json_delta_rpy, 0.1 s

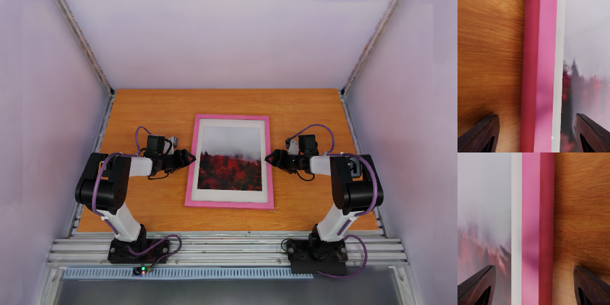R 344 -183 32, 40 59 -70, -3 -76 -65, 59. L 345 165 32, 42 -59 -69, 2 -76 65, 59. Camera -163 4 967, 51 -1 -86, 0 -100 1

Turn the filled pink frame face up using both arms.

{"right": {"position": {"x": 0.5, "y": -0.2, "z": -0.1}, "grip": 0.65}, "left": {"position": {"x": 0.4, "y": 0.8, "z": 0.0}, "grip": 0.65}}
